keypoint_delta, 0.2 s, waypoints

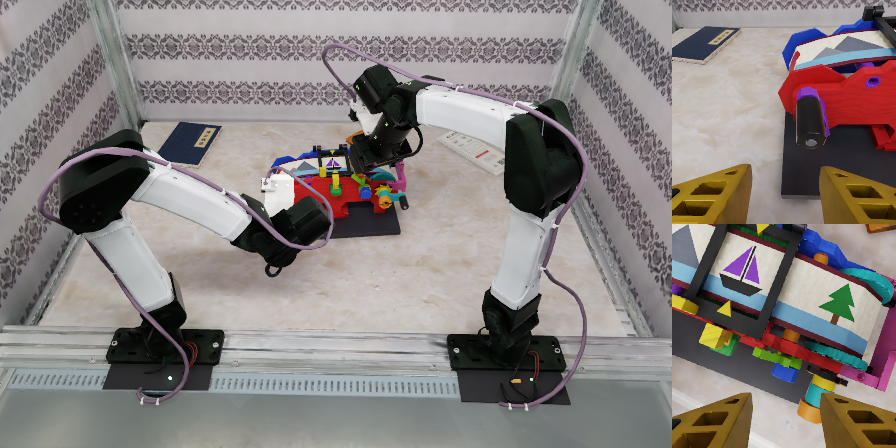R 69 646 858, -22 87 44, 90 0 44, 35. L -118 705 778, -13 36 92, 99 7 11, 33. Camera 820, 0 69 73, 100 0 0

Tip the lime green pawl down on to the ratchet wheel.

R500499500503501500494501497 L506488496511493501502497502
